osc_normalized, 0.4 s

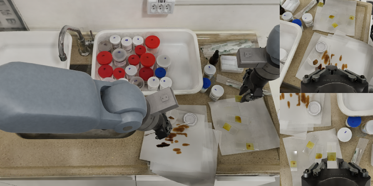R 458 -327 89, 0 0 -100, 100 -7 0, 24. L 356 -89 105, 13 -43 -89, -96 -27 -1, 1. Camera 121 6 836, 43 -1 -90, -1 -100 0

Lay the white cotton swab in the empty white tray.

[-0.046, 0.152, 0.003, 0.036, 0.012, 0.046, 0.73, 0.055, 0.287, 0.055, -0.030, -0.012, 0.106, 1.00]
